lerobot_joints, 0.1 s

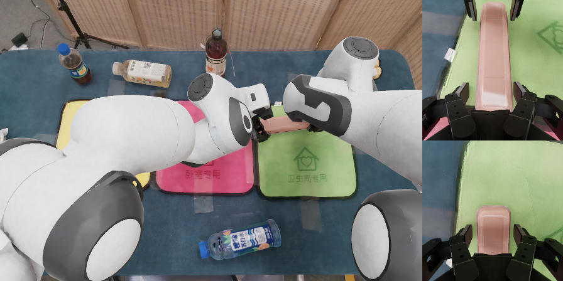R joints -3 36 0 -107 0 143 28, 637 -285 33, 0 0 -100, -97 -24 0, 58. L joints -11 48 -23 -101 -42 165 47, 609 -152 21, 14 -56 -82, -97 -24 0, 62. Camera 235 -11 836, 36 2 -93, 7 -100 1
{"right_j1.pos": -2.7, "right_j2.pos": 36.0, "right_j3.pos": -0.5, "right_j4.pos": -107.2, "right_j5.pos": 0.2, "right_j6.pos": 143.1, "right_j7.pos": 28.3, "right_grip.pos": 68, "left_j1.pos": -11.0, "left_j2.pos": 48.0, "left_j3.pos": -23.3, "left_j4.pos": -100.8, "left_j5.pos": -42.4, "left_j6.pos": 164.9, "left_j7.pos": 46.7, "left_grip.pos": 73}

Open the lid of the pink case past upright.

{"right_j1.pos": -2.7, "right_j2.pos": 35.6, "right_j3.pos": -0.4, "right_j4.pos": -107.5, "right_j5.pos": 0.2, "right_j6.pos": 143.0, "right_j7.pos": 28.3, "right_grip.pos": 69, "left_j1.pos": -10.8, "left_j2.pos": 47.6, "left_j3.pos": -23.4, "left_j4.pos": -101.3, "left_j5.pos": -42.5, "left_j6.pos": 164.9, "left_j7.pos": 46.8, "left_grip.pos": 73}
